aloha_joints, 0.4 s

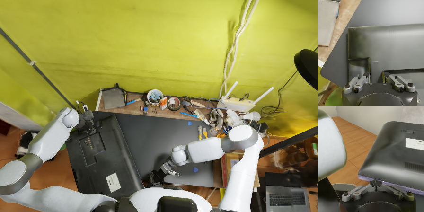R joints -158 -73 76 105 43 12 -29, 120 111 20, -57 58 -58, 69 72 5, 0. L joints 135 11 -79 -87 -34 24 51, 427 452 49, 12 -21 -97, -88 -48 0, 28. Camera 75 47 1252, 42 3 -91, 9 -100 1
[2.364, 0.188, -1.375, -1.521, -0.594, 0.415, 0.891, 0.32, -2.758, -1.267, 1.319, 1.827, 0.743, 0.213, -0.504, 0.00]

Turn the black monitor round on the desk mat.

[2.366, 0.216, -1.382, -1.561, -0.607, 0.408, 0.877, 0.25, -2.761, -1.298, 1.278, 1.851, 0.759, 0.215, -0.429, 0.00]
